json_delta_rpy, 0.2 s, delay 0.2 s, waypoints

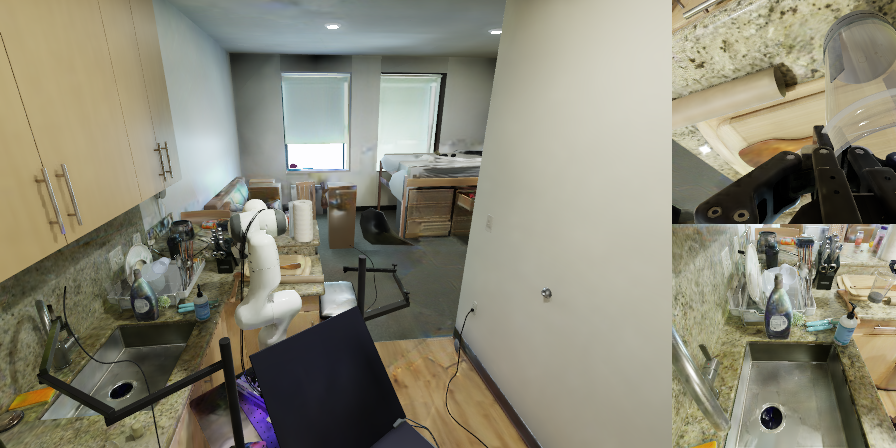R 562 -271 351, 25 -41 -88, 87 49 2, 8. Camera -927 480 1156, 70 -62 -34, -66 -75 0

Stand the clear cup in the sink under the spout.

{"arm": {"position": {"x": -3.8, "y": 6.5, "z": 0.6}, "rotation": {"roll": 1.0, "pitch": 1.7, "yaw": 1.1}, "grip": 0.00}}
